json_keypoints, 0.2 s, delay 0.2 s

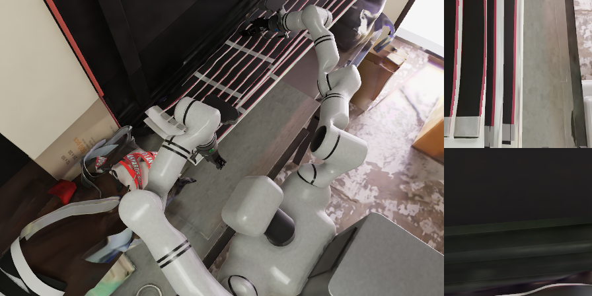R 486 -623 313, 77 -8 -63, -10 -100 1, 62. L 261 -103 331, -1 -14 -99, -100 5 0, 33. Camera 11 203 1242, 25 -35 -90, -81 -58 0
{"right": {"points": [393.1, -613.8, 389.2, 489.5, -582.5, 313.0, 481.6, -664.1, 313.6]}, "left": {"points": [262.1, -86.1, 450.0, 234.4, -101.8, 331.2, 287.9, -104.4, 331.2]}}

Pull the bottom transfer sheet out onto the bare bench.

{"right": {"points": [392.3, -613.8, 386.4, 487.7, -582.2, 309.1, 479.7, -663.8, 309.3]}, "left": {"points": [249.3, -85.8, 443.0, 250.6, -104.8, 322.4, 294.5, -106.2, 331.4]}}
